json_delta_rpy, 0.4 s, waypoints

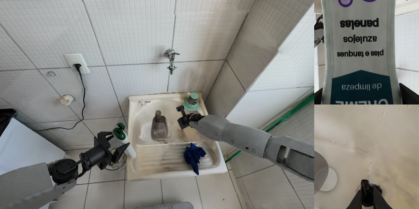R 624 -150 -56, 48 22 -85, 41 -91 0, 12. L 407 177 231, 63 -69 -37, 74 67 1, 72. Base. Head -5 55. Camera 166 55 784, 59 -6 -81, -9 -100 1

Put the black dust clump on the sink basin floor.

{"right": {"position": {"x": 13.0, "y": 6.4, "z": -57.1}, "rotation": {"roll": 1.1, "pitch": -0.9, "yaw": -2.8}, "grip": 0.07}, "left": {"position": {"x": 0.7, "y": 0.1, "z": 0.7}, "rotation": {"roll": 0.2, "pitch": -0.2, "yaw": 0.0}, "grip": 0.35}}
